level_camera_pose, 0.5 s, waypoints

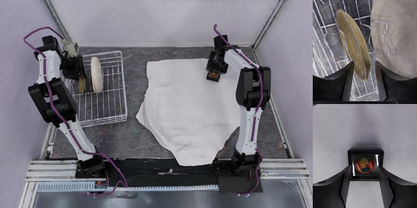R 320 847 683, 15 87 46, 96 -1 -29, 53. L -378 762 580, 21 88 42, 98 -22 -3, 39. Camera 890, -1 87 49, 100 1 0
R580712421515587546596499471053 L406691395521588542598478497039

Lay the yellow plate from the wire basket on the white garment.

R580713420515588545596498472052 L406691395521589542598478498000
